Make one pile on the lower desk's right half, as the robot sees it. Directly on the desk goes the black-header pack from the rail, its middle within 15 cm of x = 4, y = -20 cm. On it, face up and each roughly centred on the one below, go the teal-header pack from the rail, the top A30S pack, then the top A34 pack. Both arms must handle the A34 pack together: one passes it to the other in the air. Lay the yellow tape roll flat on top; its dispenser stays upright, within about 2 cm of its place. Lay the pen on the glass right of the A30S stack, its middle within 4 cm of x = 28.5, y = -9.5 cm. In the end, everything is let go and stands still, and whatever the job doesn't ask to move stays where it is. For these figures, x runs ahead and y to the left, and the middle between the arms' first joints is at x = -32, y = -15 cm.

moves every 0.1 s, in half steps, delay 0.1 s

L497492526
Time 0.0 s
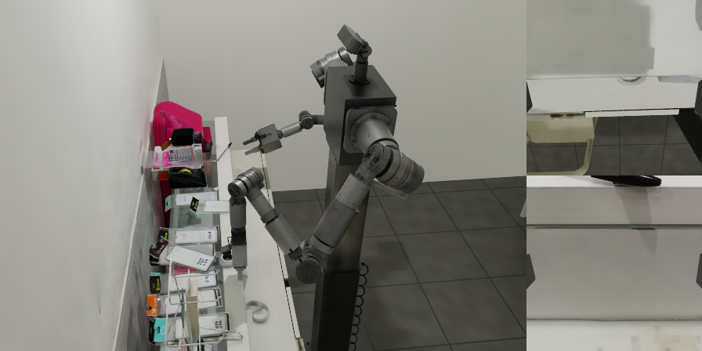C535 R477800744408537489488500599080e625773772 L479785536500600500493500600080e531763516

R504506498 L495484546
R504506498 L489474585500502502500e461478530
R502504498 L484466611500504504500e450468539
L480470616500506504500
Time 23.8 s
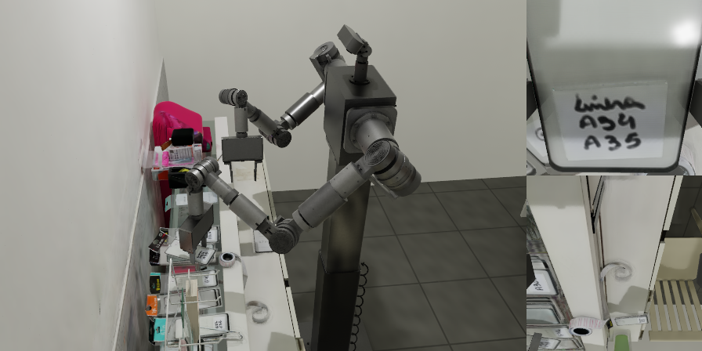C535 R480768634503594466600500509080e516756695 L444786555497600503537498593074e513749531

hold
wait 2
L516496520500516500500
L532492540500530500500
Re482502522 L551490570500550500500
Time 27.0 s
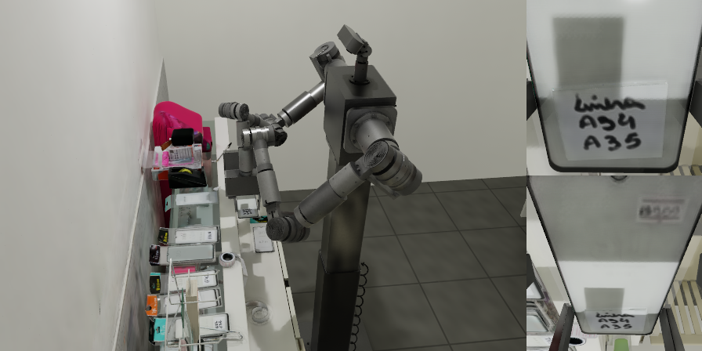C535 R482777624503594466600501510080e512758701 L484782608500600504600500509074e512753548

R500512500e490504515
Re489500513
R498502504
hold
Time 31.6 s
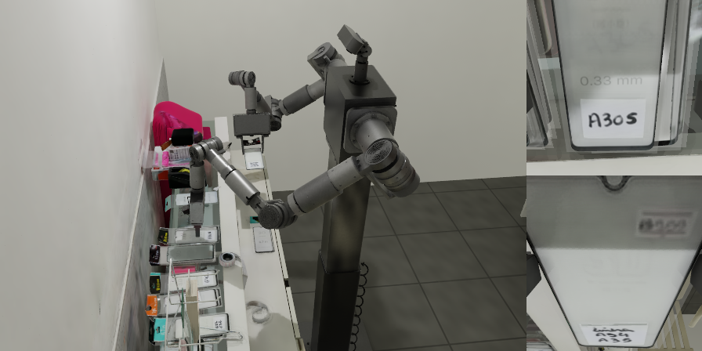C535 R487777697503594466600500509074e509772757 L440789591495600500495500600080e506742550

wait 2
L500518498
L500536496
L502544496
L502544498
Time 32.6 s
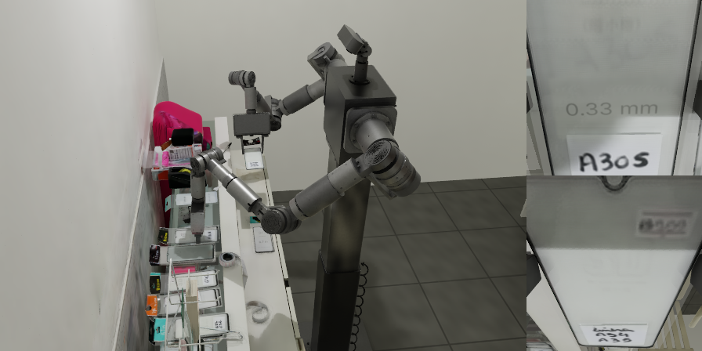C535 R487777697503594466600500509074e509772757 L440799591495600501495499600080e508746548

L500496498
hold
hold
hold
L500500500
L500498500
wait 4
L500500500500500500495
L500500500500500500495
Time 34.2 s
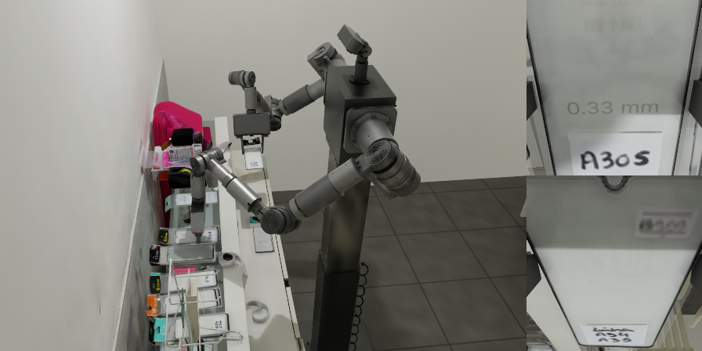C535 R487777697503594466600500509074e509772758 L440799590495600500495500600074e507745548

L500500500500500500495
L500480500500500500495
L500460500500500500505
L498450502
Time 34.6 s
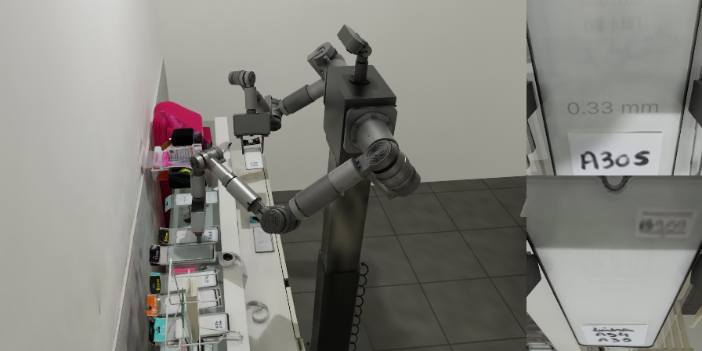C535 R487777697503594466600500509074e509772758 L441797590496600500495500600074e507745548

L498450502
L498470502
L496488500
L498498500
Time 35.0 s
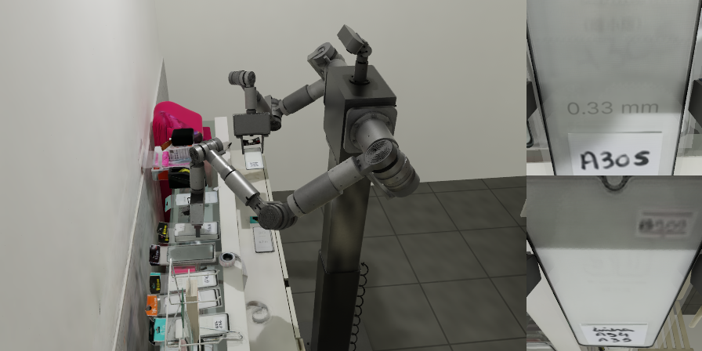C535 R487777697503594466600500509074e509772758 L441789590495600500495500600074e505741548

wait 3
L521498514500512500500
L541498531500524500500
L569500552500542498500
L588500566500556498500
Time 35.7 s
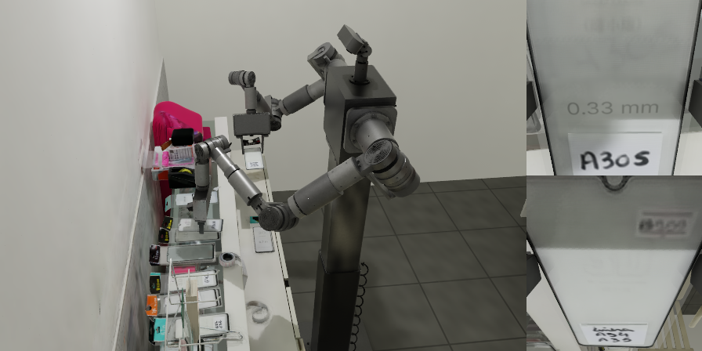C535 R487777697503594466600500509074e509772758 L446788595495600501508500600074e506743548

L595500574500560500500
L599500575500560500500
L601498575502562500500
L600498577502562500500
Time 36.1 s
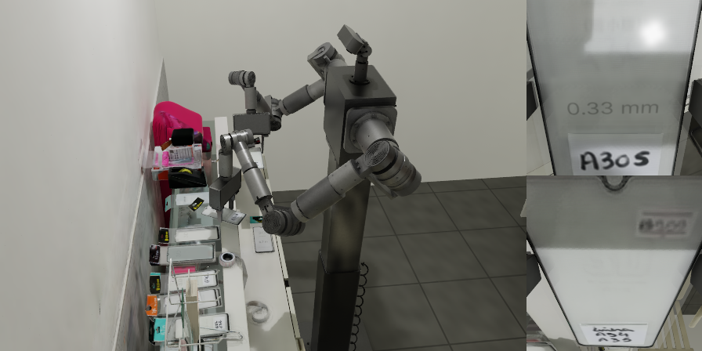C535 R487777697503594466600500509074e509772758 L466787609496600502550500586074e509749551

L600498577500560500500
L600498577500560500500e516526556
L594506576500562500500e521530563
L594514580502560498500
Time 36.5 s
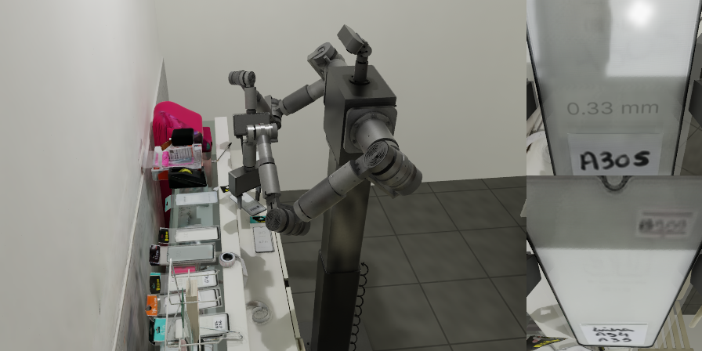C535 R487777697503594466600500509074e509772758 L487787625498600503583500555074e512753559

L567548569500552500500
L540580561500544500500
L517604544498532498500e568574545
L511616543500526496500e576574542
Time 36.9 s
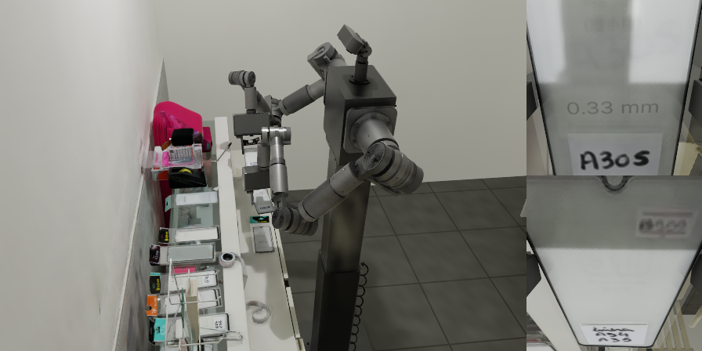C535 R487777697503594466600500509074e509772758 L497799638498600504598501521074e518760567

L511624531500518496500
L510626519500510498500
L508626503e562552505
L510628499
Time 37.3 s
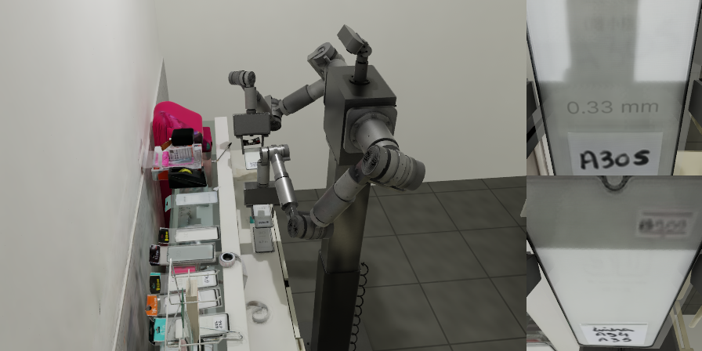C535 R487777697503594466600500509074e509772758 L497823644499600505600501509074e530772572

L510616497
L507602493e549530513
L504566496e550528523
L512538503
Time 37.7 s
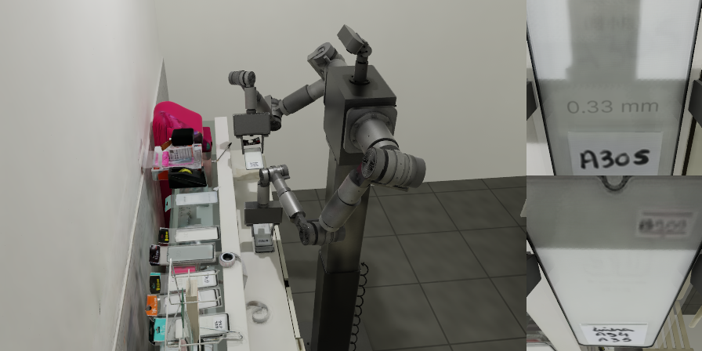C535 R487777697503594466600500509074e509772758 L498846643499600504600501508074e539779572

L506514505500498498514
L502504500500500498507e509504509
Le509504507
hold
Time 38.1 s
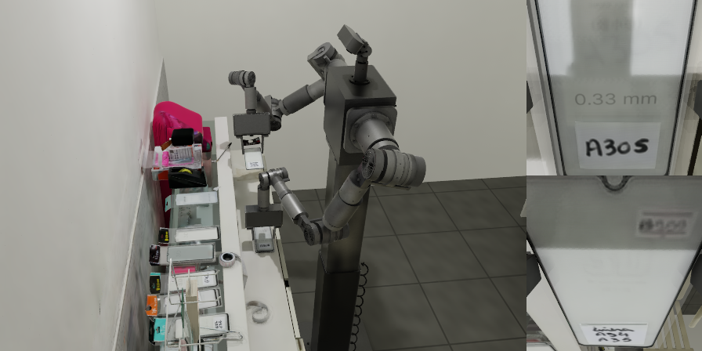C535 R487777697503594466600500509074e509772758 L498848644500600505600500509080e543781574

hold
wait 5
L501478492
L501456486
Re491488529 L498430462498494502500
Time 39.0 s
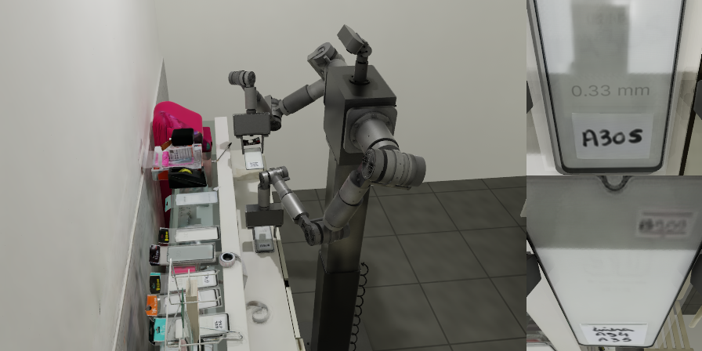C535 R487777697503594466600500509074e509771758 L499846643501600505600499509080e543781574

Re488484539 L497414437496488500500e507506487
R497500506 L496412425496486500500e508506485
L498416421496482500500
R505524487e505498531 L495418417494482499500
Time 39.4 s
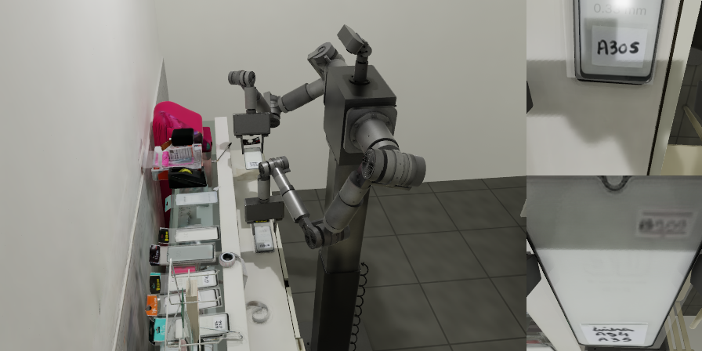C535 R487777697503594466600500509074e508770762 L499828630501600501599499517080e543782571

R509546477e516508538 L493418415494484499500
R515582469 L487416416496486500500
R521606456 L483414418496486500500e454474461
R529616451 L474414419496486500500e443464454
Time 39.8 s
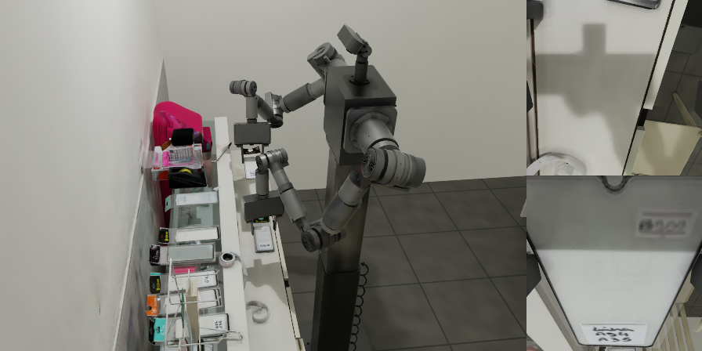C535 R487788691501594466600502509074e513774765 L498811612503600497596498528080e540780566

R530618449 L467414414496490502500
R528616443 L465412416496490502500
R528614441e559538476 L466412420496490502500e439450449
R528606431e552534461 L466414422498490502500e432436424
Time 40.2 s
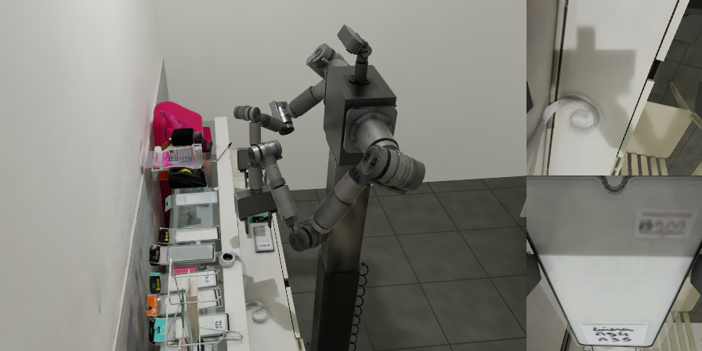C535 R490812680501594466600503509074e524782763 L493794594505600494593498536080e529772558

R529600419 L463414414496490502500
R526592410 L471432431496492502500
R522588406 L477448449496494504500e463444436
R518580425 L487474472e477460449
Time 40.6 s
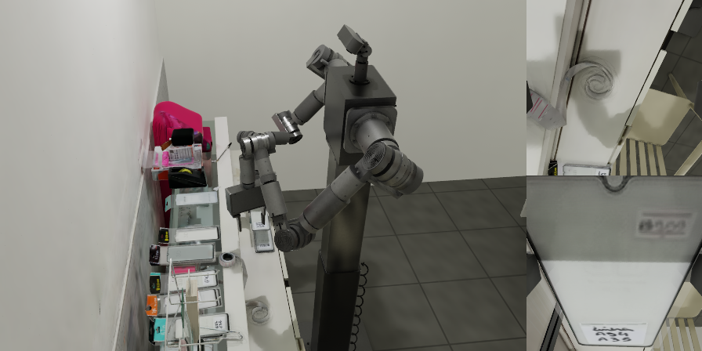C535 R493833664501594466600502509074e533788753 L488779580505600492591498541080e518760544

R514574447 L493490487
R509554477e520508482 L498498496
R507534495e517506494 Le492476465
R504516498498502498514 Le492476465
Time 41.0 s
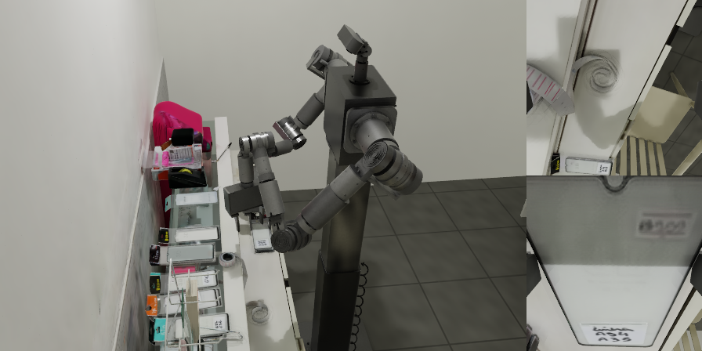C535 R495846655502594467599501510074e537789745 L487777578505600492591499542080e515756539

R502506500498500498506 L497498490
hold
hold
hold
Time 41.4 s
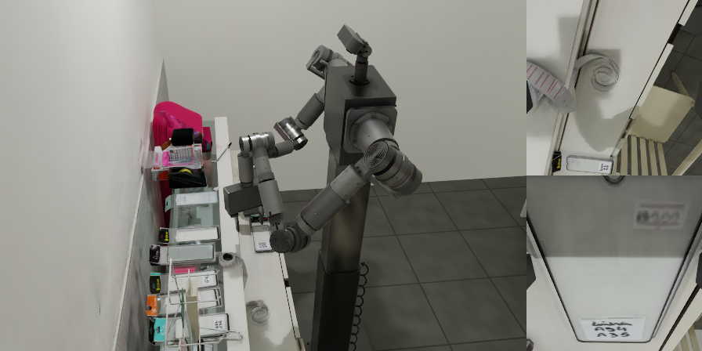C535 R495847655503594467599501511079e538790745 L487776578504600491591500542080e514754535

hold
hold
hold
hold
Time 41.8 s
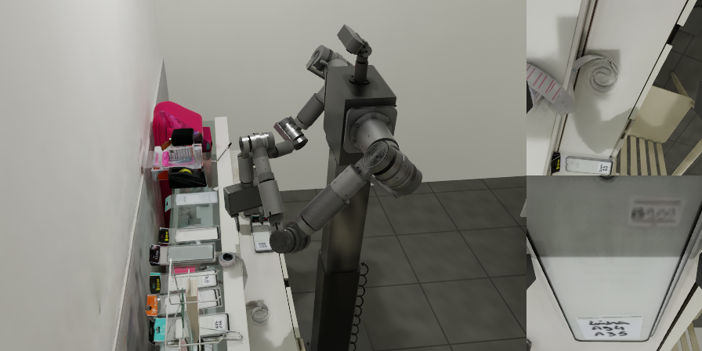C535 R496847654503594466599500510079e537790745 L487777578505600491591500542080e514753535

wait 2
R500474500
R500446500
R496406498502502502500
R496380498504504500500
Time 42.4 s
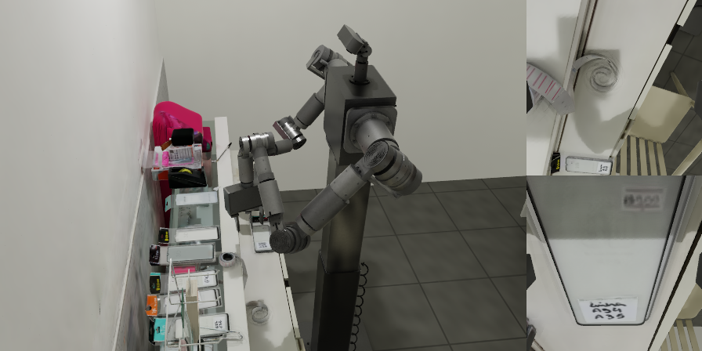C535 R497840655504594467600499509079e535789745 L487777578505600491591500542080e514753535

R489368507504504502500
R484368518506504503500e459474455
R478376540510506501500e454470459
R476382552512510499500
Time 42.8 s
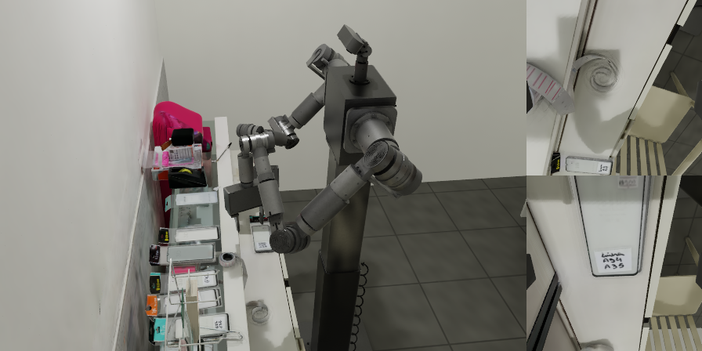C535 R495814660503596473600498506079e526784739 L487777578505600491591500542080e514753535

R469388561514510501500
R469388565514510501500
R458404576516512502495
R445418585518512502495
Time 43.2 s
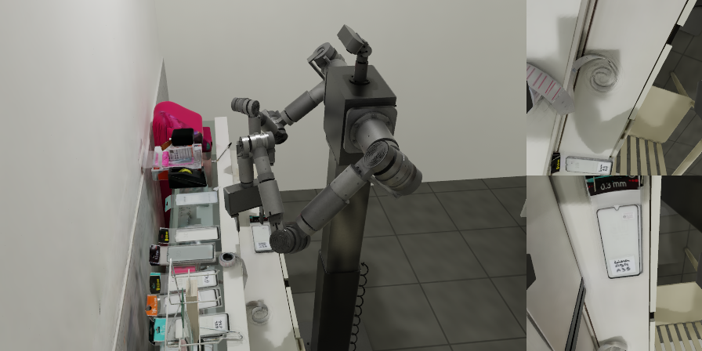C535 R490792674503599484600497497078e513774735 L487777578505600491591500542080e514753535

R431448597520514500488
R422472604522516498490
R420488610522518498487
R418494610522516498488
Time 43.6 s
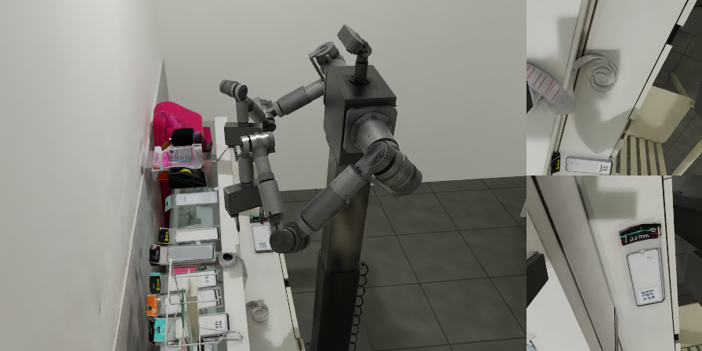C535 R477782694503600498599497487064e501764741 L487777578505600491591500542080e514753535

R420496612524516499487
R420494610524518499487
R424496607522516498487
R426496605522516498488
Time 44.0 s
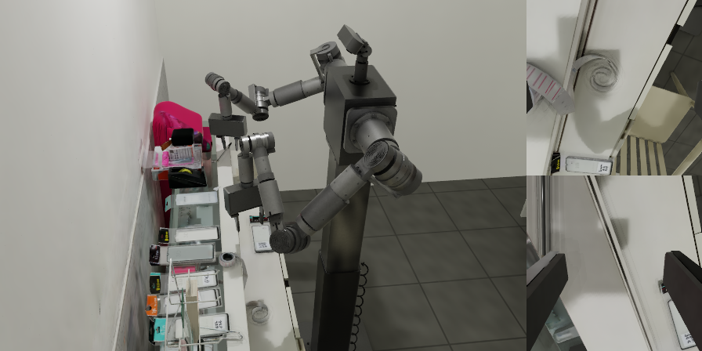C535 R461782716506599515597498475044e494756754 L487777578505600491591500542080e514753535

R448508575516512500490
R469520543510506499494
R488526519
R498528504
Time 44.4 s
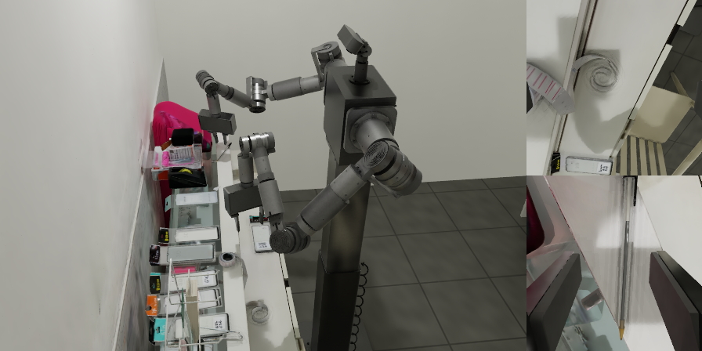C535 R451784729507597524595501469033e491751760 L487777578505600491591500542080e514753535

R502518500
R502506502
hold
hold
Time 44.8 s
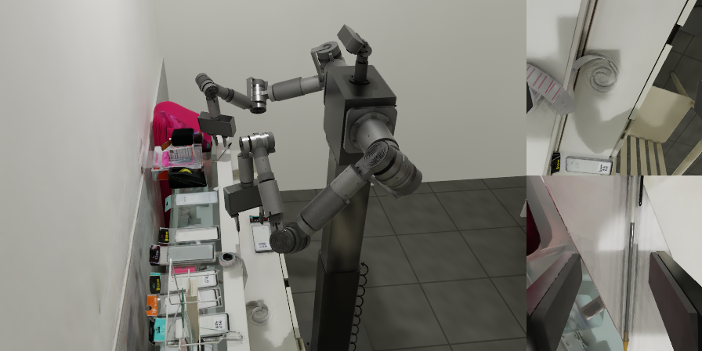C535 R451787730507597524595501468033e492753761 L487777578505600491591500542080e514753535

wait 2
R508514497500504500500
R515528494500508500500
R515538494500508500495
R510538497498504500495
R506528499498502500494
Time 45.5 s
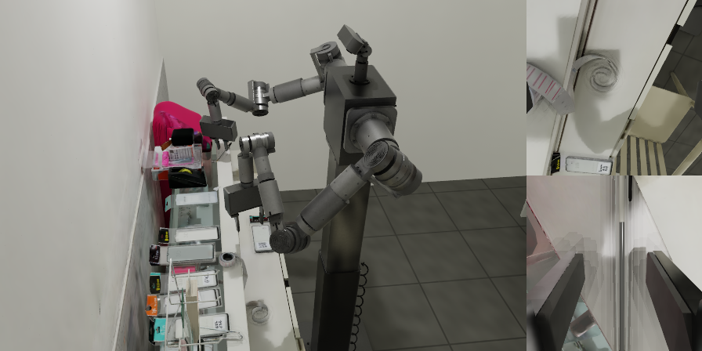C535 R453792729508597524593501464029e494756761 L487777578505600491591500542080e514753535

R504520500500502500494
R502510500500500500494
R502502500500500500494
R500500500500500500494
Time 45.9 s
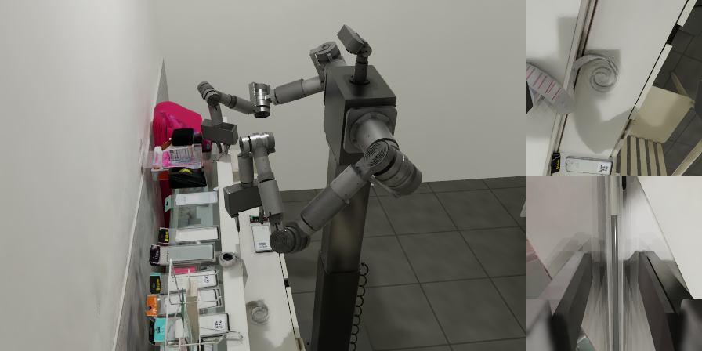C535 R453796729508597523593501464021e496758761 L487777578505600491591500542080e514753535

R500500500500500500494
R500500500500500500494
R500500500500500500494
R500500500500500500495
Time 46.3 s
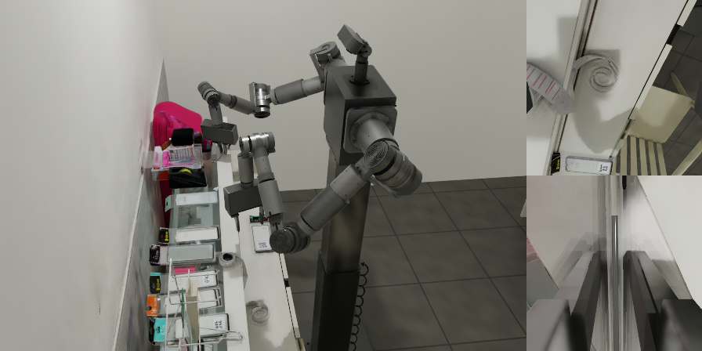C535 R453796729508597523593501464013e496758761 L487777578505600491591500542080e514753535

R500500500500500500495
R500500500500500500495
R500500500500500500495
R500500500500500500495
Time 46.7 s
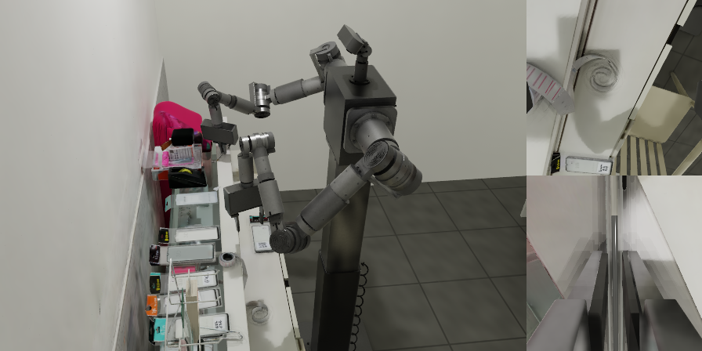C535 R453796729508597523593501464006e496758761 L487777578505600491591500542080e514753535

R500500500500500500495
R500500500500500500495
R500480500500500500507
R500460500
R498452500
R496450498e486482484
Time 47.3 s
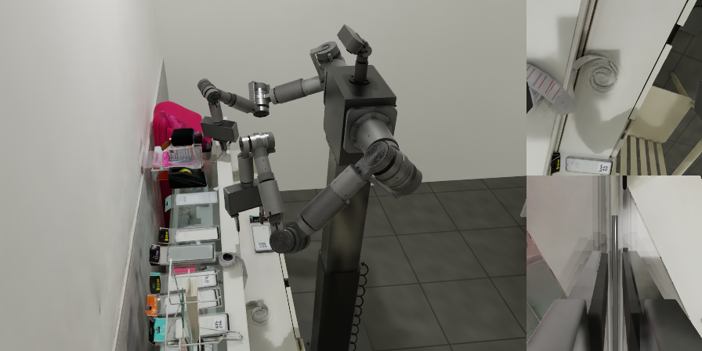C535 R454791730509597524593500463007e495757761 L487777578505600491591500542080e514753535

R496472498e492490485
R499492494
hold
hold
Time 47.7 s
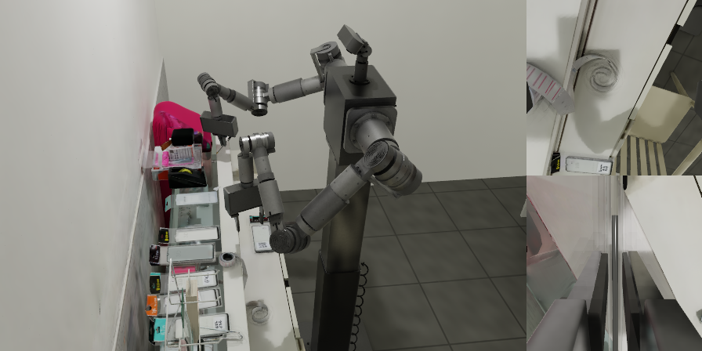C535 R454786729509597523593500463007e493755759 L487777578505600491591500542080e514753535

R507496473500488502500
R512494447498478502500
R518490407496462504500
R523486380493450507500
R526484368493446509500
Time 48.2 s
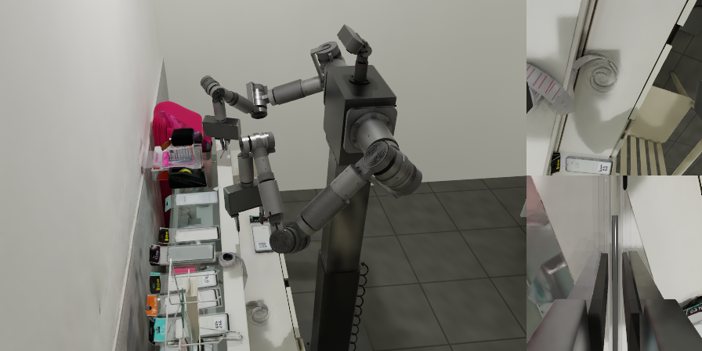C535 R456785716502597523599502483007e493755752 L487777578505600491591500542080e514753535

R528484368493446507500
R528482366493446507500e508498410
R528482366495446508500e514498407
R523484362493442507500
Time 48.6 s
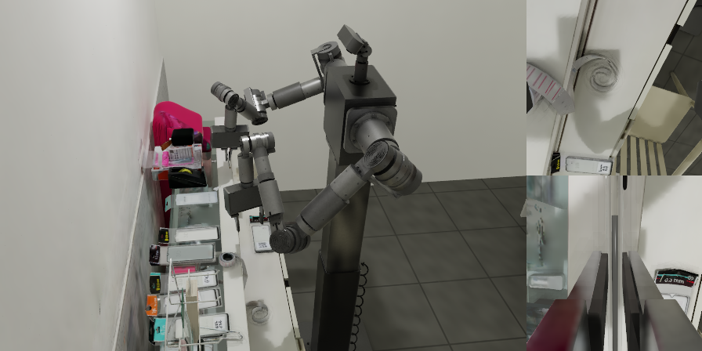C535 R461781689488598516597508523007e493754736 L487777578505600491591500542080e514753535

R513486363491436509500
R490488370491430511500
R473490372491424511500e508484449
R452492384493422511500e507488456
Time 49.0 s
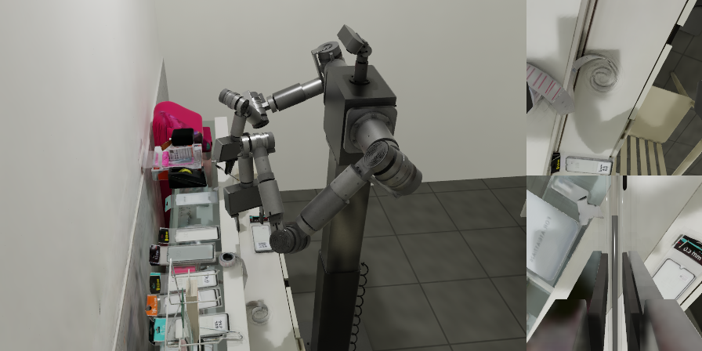C535 R461779660476597500572517567007e493750723 L487777578505600491591500542080e514753535

R445498390491422509500
R436502399491424509500
R428500404491424511500e497476474
R427522416491430509500e506484464
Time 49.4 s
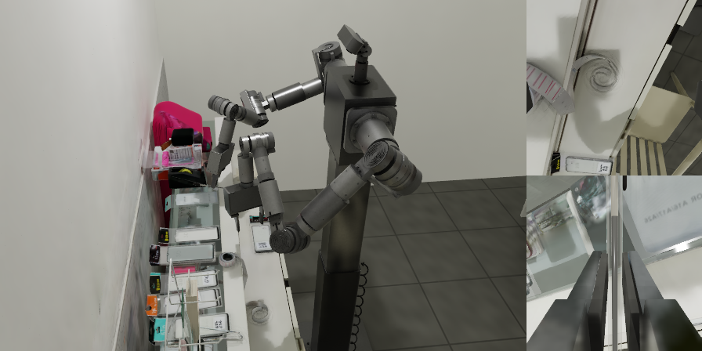C535 R449779637475594479519526594007e493746718 L487777578505600491591500542080e514753535

R432546422491438505500
R445568450496460504500
R459578471498478502500
R479560488500490500500
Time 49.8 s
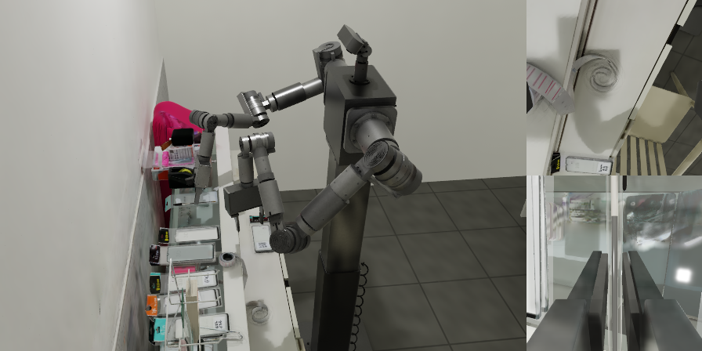C535 R435789624480592465480531593006e494743712 L487777578505600491591500542080e514753535

R496538500e518516484
R500516498500500500520e515514488
R507506495498500498520
R502500500500500500507
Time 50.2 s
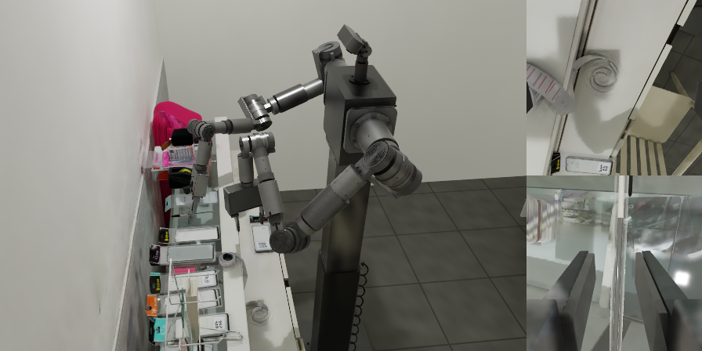C535 R433796623481592465478531593023e496745709 L487777578505600491591500542080e514753535

hold
hold
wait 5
R508478503
R515456508
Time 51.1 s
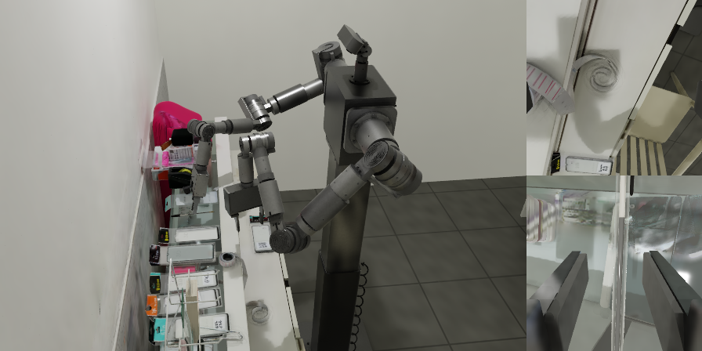C535 R434795623482592465478531593026e496745710 L487777578505600491591500542080e514753535

R520436536506502503500
R525424565511506507500
R521424585515508510500e497512526
R518430596517510510500e498510520
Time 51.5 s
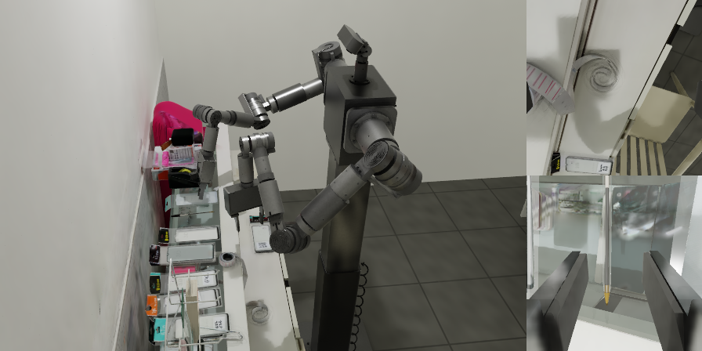C535 R439781632479593472480524595026e494746714 L487777578505600491591500542080e514753535

R493450600515510510500
R464466607517508510500
R440484608517510508500
R425492603515508508500e491498529
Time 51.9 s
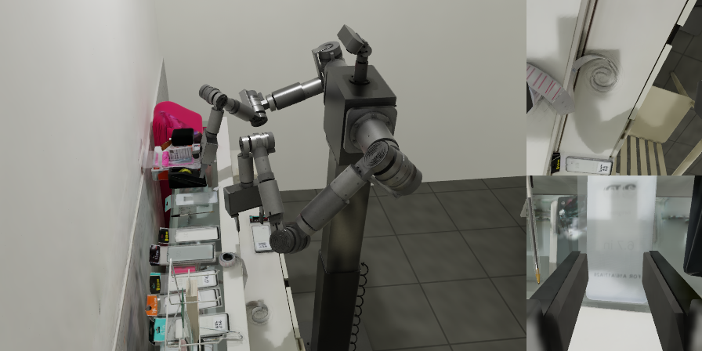C535 R437773654472595485485511598026e492746721 L487777578505600491591500542080e514753535

R428500595513508507505e498506520
R441502580510508505505
R458518552506504503500
R469528527
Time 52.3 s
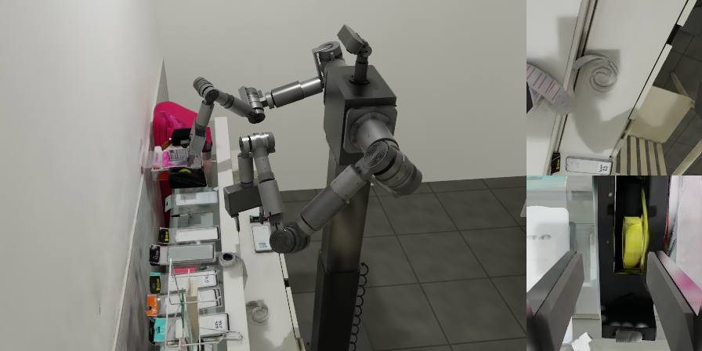C535 R423773671466594495490501599031e490745726 L487777578505600491591500542080e514753535

R487520511e511514489
R500508504e512510485
R505504494
hold
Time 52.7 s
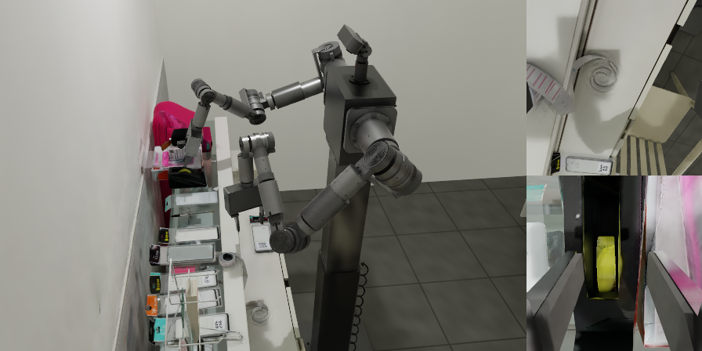C535 R419775674466594496490501600031e491747726 L487777578505600491591500542080e514753535

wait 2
R515512494502502500500
R527526489
R515532490500500500495
R498530496500500500495e520522484
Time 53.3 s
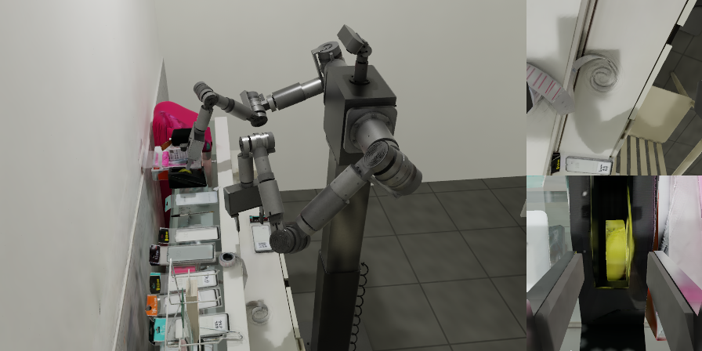C535 R422778673465594497491500600030e492749726 L487777578505600491591500542080e514753535

R496516500e514514483
R505508494
hold
hold
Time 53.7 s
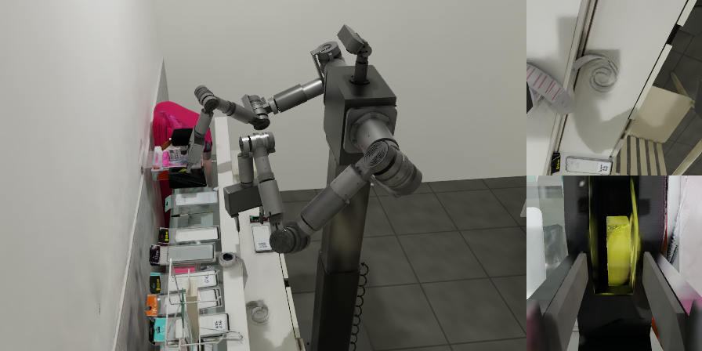C535 R422781673465594497491500600027e495752724 L487777578505600491591500542080e514753535

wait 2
R498506500
R494512499
R496508502500500500495
R500502502500500500495
R500500500500500500491
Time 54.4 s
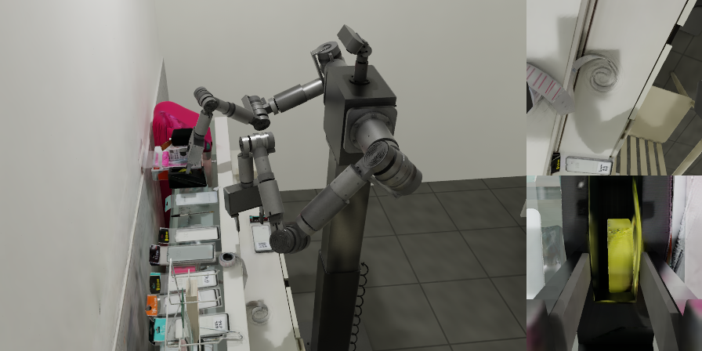C535 R421783672465594497491500600024e495752724 L487777578505600491591500542080e514753535

R500502500500500500491
R500500500500500500491
R500500500500500500492
R500500500500500500494
